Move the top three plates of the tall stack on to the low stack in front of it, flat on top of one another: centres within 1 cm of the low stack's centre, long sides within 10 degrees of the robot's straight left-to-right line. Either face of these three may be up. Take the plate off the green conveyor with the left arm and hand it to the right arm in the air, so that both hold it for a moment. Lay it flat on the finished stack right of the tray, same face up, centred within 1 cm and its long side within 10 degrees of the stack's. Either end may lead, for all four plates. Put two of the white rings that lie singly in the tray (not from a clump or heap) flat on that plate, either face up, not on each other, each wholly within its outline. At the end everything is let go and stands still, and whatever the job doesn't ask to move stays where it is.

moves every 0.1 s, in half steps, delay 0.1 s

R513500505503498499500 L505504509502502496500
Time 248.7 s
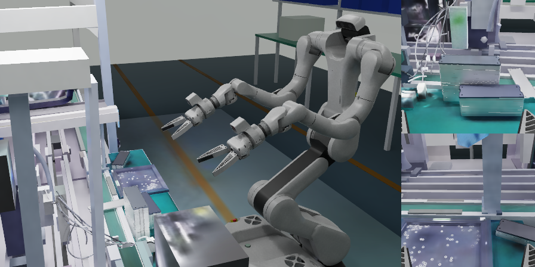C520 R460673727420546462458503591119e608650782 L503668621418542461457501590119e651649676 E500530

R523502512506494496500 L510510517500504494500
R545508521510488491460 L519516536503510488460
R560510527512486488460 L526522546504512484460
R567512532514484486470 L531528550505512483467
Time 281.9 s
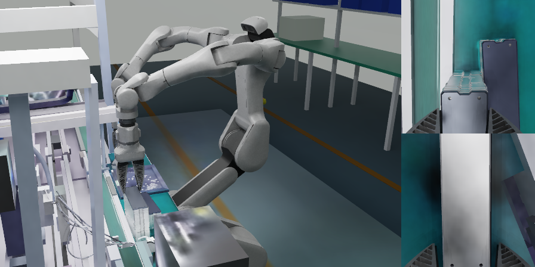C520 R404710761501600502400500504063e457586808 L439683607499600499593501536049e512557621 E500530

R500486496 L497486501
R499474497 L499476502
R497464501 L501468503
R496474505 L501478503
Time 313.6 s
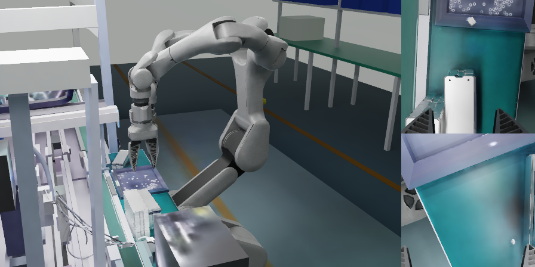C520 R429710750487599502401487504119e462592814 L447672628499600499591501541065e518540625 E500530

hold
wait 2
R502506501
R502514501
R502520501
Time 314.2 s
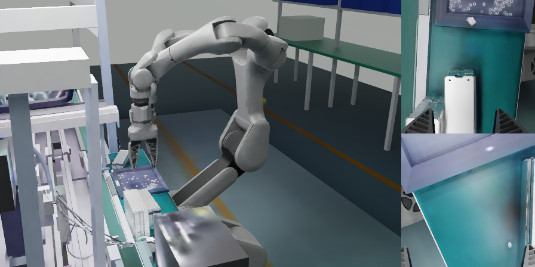C520 R428711749487599501401487504119e462592814 L447672628499600499591501541065e518540625 E500530

R505524504
R503524503e494496493
R500524504e493494491
R493512497
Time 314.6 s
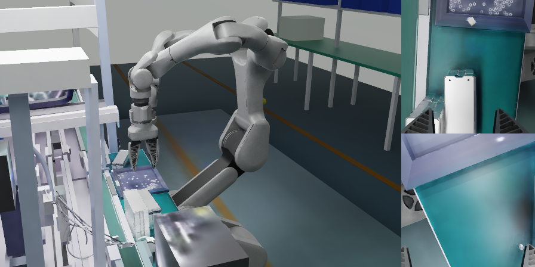C520 R430716750488599502401488504119e462592813 L447672628499600499591501541065e518540625 E500530

R493510495
R498510499
R501510503
R501508503
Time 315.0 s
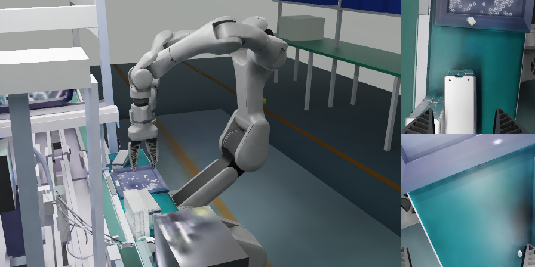C520 R429717749487599501401487504119e461592812 L447672628499600499591501541065e518540625 E500530

R501506503e494490493
R501504503e494488493
R502498496
R505498498
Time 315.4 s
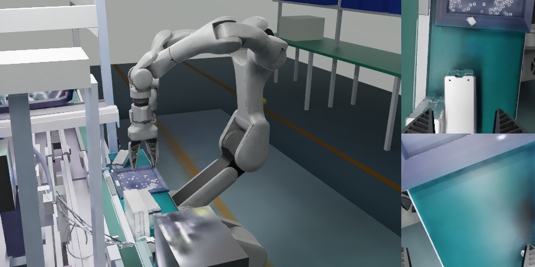C520 R429718750487599501401487504120e461591812 L447672628499600499591501541065e518540625 E500530

R511500500
R515500500
R516500502
R518502503
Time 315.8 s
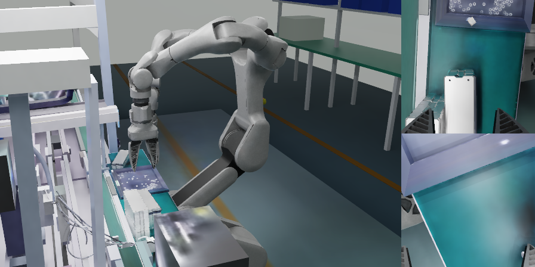C520 R430718749486599501401486504120e461591812 L447672628499600499591501541065e518540625 E500530

R520502504e497492497
R522502505e495490496
R522500500
R518498499
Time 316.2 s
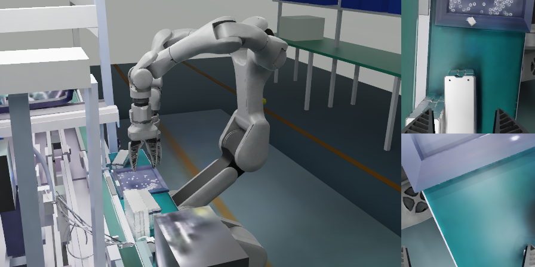C520 R433718750486599501401486504121e460590812 L447672628499600499591501541065e518540625 E500530

R517500501
R512490503
R509478504
R502466505
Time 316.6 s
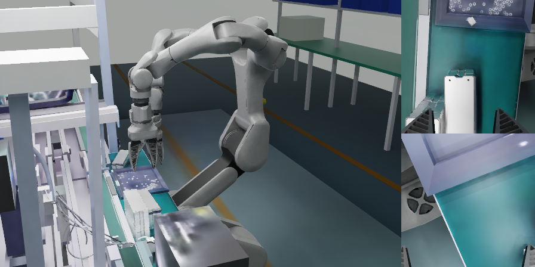C520 R435716749487599501401487504121e461589813 L447672628499600499591501541065e518540625 E500530

R496458505503498499500
R486468503502490496500e494464498
R473478502502484494500e492460494
R453482498500478494460
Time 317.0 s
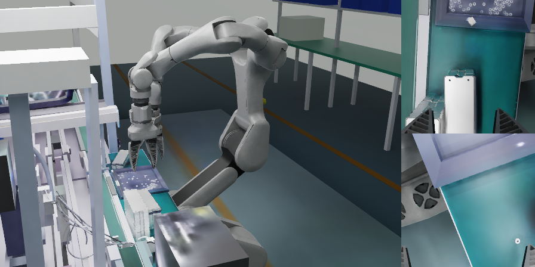C520 R435712750490599502400490499121e460585813 L447672628499600499591501541065e518540625 E500530

R450484496499474493460
R464490498500482496460
R468490493500486496460
R475494498500484496460
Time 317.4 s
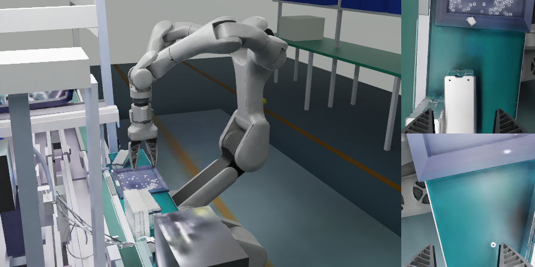C520 R428710750495600501401495485056e459579812 L447672628499600499591501541065e518540625 E500530

R474494500502486496472
R478494500502490496488
R480496500501492498500
R484496502501492498500
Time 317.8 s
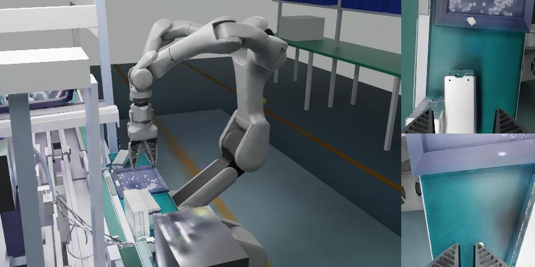C520 R424709750498600501403498477014e458577809 L447672628499600499591501541065e518540625 E500530

R484496502501490498500
R482496501502490496500
R487498501501492498500
R491498501
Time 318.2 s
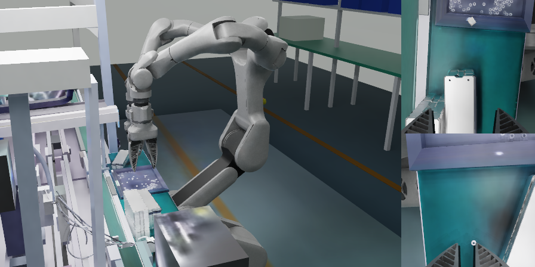C520 R421708750500600501404500471014e457576808 L447672628499600499591501541065e518540625 E500530

hold
hold
hold
hold
hold
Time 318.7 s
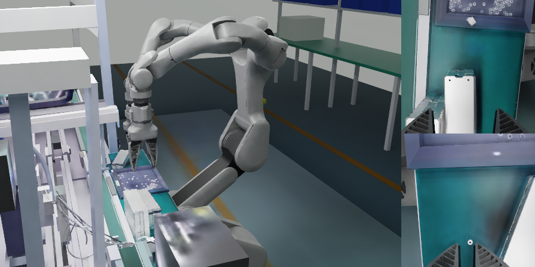C520 R421708750500600501405500470014e457576808 L447672628499600499591501541065e518540625 E500530

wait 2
R496508498
R493516497
R495522496
R498520495
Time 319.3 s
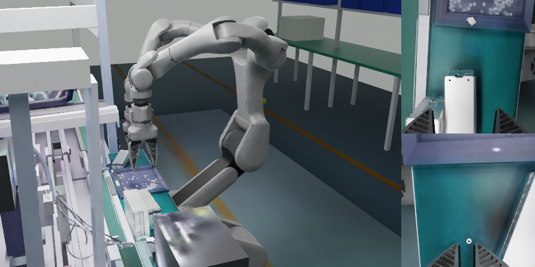C520 R420710751500600502405501470014e457577807 L447672628499600499591501541065e518540625 E500530

R498512495
R498510495
R497512492
R497510492
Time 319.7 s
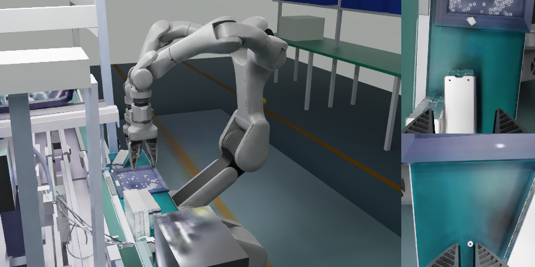C520 R420713751500600502405501470014e456578807 L447672628499600499591501541065e518540625 E500530

R499508493
R496508494
R497508492
R497506492
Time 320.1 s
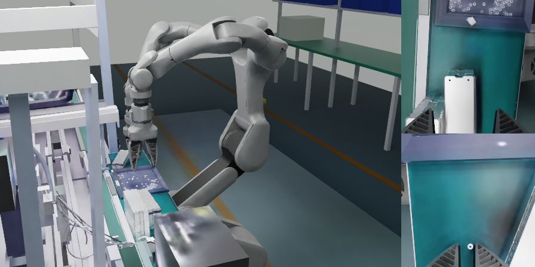C520 R420715751500600502405501470014e456579806 L447672628499600499591501541065e518540625 E500530

R497504492
R499504493
R499504493
R498502495
R498502495498500499496
R499502493
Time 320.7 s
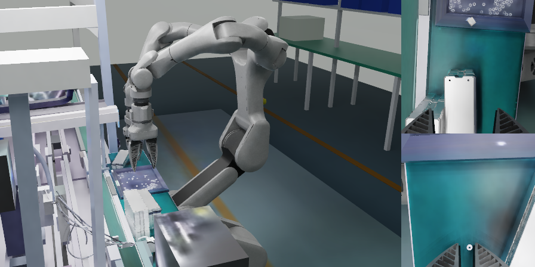C520 R420715751500600502405501470013e456579806 L447671628499600499591502540065e518540625 E500530

R500502494
R502502496
R502502496
R502502496
R502502496
R502502496
R503502497
R503502497
R502502496
R502502496
R502502496
R503502497
R503502497
R502502496
R502502496
R502502496
R503502497
R503502497
R502502496
R502502496
R502502496
R503502497
R503502497
R502502496
R502500494
R502498494
R502498494
R502498494
R502500494
R502502494
R502502494
R502504494
R502504494
R504502495
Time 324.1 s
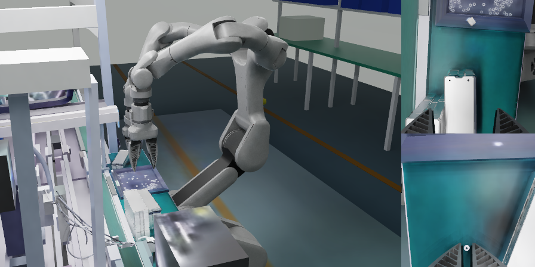C520 R419715750500600501405500470008e456580806 L447671628499600499591502540065e518540625 E500530

R504502495
R503502497
R503502497
R504502495
R504504495
R503504497
R503502497
R504502495
R504504495
R503504497
R503502497
R504502495
R504504495
R503504497
R503502497
R504502495
R504504495
R503504497
R503502497
R504502495
R503502497
R503500499
R503500497
R503498497
R503498497
R503498497
hold
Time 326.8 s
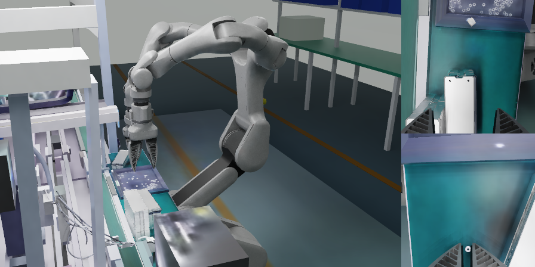C520 R420715750500600501405501470008e456580806 L447671628499600499592502540065e518540625 E500530

hold
R501496498
R501494498
R500492500
R501492503
